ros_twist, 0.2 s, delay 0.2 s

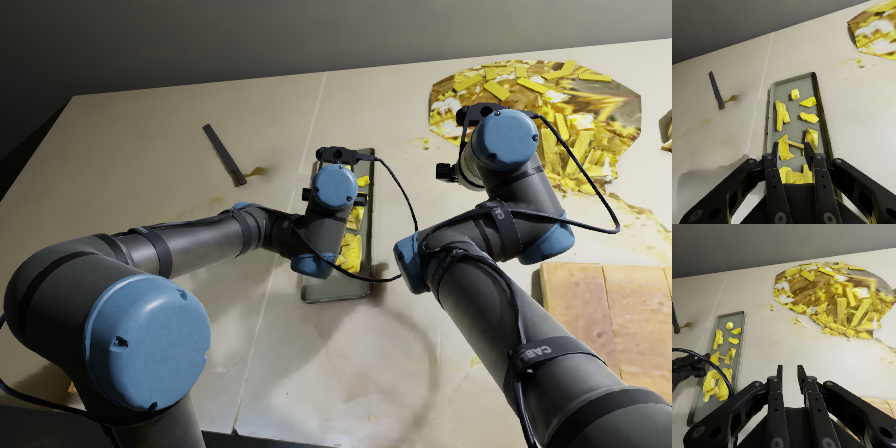R 590 -191 229, 52 14 -84, 3 -99 -14, 25. L 633 108 117, 54 27 -79, 8 -96 -28, 41. Camera 0 -199 937, 54 28 -79, 16 -96 -23

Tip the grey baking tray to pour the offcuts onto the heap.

right_twist: {linear: {x: 0.067, y: 0.220, z: -0.161}, angular: {x: 0.20, y: -0.05, z: 0.03}}
right_gripper: {position: 0.018}
left_twist: {linear: {x: -0.036, y: 0.258, z: 0.079}, angular: {x: 0.00, y: 0.00, z: 0.00}}
left_gripper: {position: 0.088}
